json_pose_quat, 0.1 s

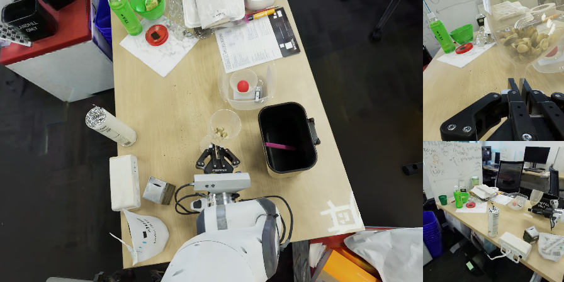R 607 -162 97, 96 17 -20, 10 -94 -33, 9. Camera 386 -284 825, 29 17 -94, 3 -99 -17
{"arm": {"position": [0.607, -0.162, 0.097], "rotation": [0.163, -0.773, 0.064, -0.609], "gripper": 0.009}}

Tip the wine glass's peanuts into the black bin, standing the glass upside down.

{"arm": {"position": [0.620, -0.175, 0.136], "rotation": [0.247, -0.726, 0.235, -0.597], "gripper": 0.000}}
